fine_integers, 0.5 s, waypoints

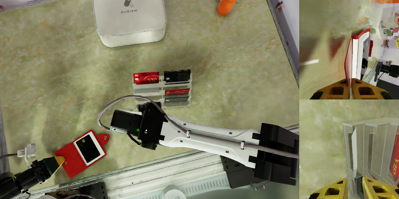R 222 -3 85, 35 -8 -93, 92 -16 36, 15. L 138 332 31, 30 -83 -47, 16 -44 88, 1. Camera 144 17 808, 16 -4 -99, -23 -97 0
22213,-254,8542,21704,18115,3209,1500,13809,33164,3139,20376,3605,2182,88

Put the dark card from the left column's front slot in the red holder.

23491,-98,5065,21696,18122,3214,1524,13758,33206,3208,20397,3682,2183,0
